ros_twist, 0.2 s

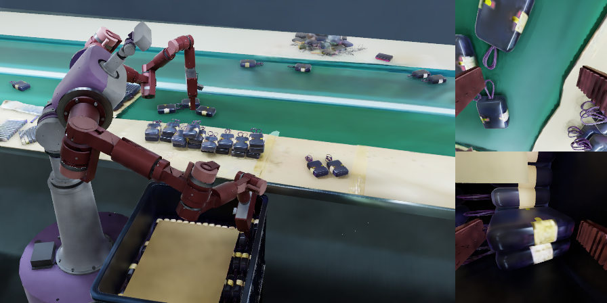R 547 -212 -138, 19 26 -95, 34 89 31, 92. L 381 402 73, 1 0 -100, -1 -100 0, 92. Camera 266 -1612 1173, 11 82 -56, 99 -14 0

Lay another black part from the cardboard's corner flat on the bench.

right_twist: {linear: {x: -0.002, y: -0.006, z: -0.033}, angular: {x: 0.00, y: 0.00, z: 0.00}}
right_gripper: {position: 0.092}
left_twist: {linear: {x: 0.000, y: 0.000, z: 0.000}, angular: {x: 0.00, y: 0.00, z: 0.00}}
left_gripper: {position: 0.092}
